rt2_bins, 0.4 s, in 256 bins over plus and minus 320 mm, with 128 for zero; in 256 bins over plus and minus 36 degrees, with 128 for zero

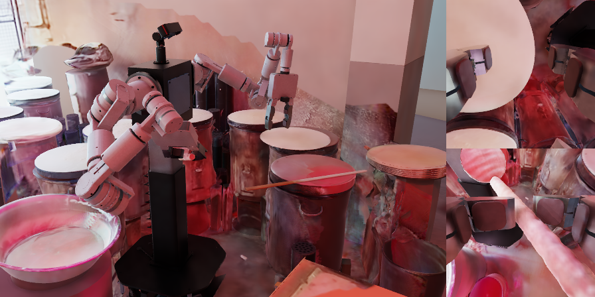R 233 -254 957, -8 71 -70, 99 13 2, 3. L 439 432 913, -8 -4 -100, -67 -74 8, 102. Camera 897 -1674 1569, -32 88 -34, 94 34 0

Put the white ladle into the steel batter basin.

0 104 109 109 121 139 153 255 128 128 128 128 128 128 0
